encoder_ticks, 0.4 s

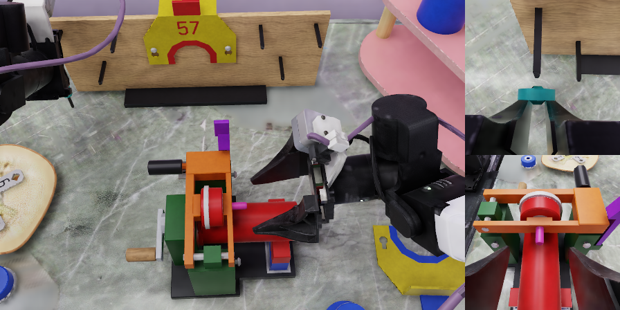R joints 21 85 41 16 -69 -26, 252 -41 167, -5 99 -16, 100 5 -1, 68. L joints -4 102 71 -7 -5 -3, 489 286 138, 80 3 -60, 4 -100 0, 16. Camera 5 -10 706, 51 1 -86, 1 -100 -1
2289,3014,2514,2233,1259,1757,68,2001,3205,2861,1971,1992,2009,16

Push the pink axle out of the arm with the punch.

2289,3014,2514,2233,1259,1757,69,2004,3223,2877,1970,2001,2009,0
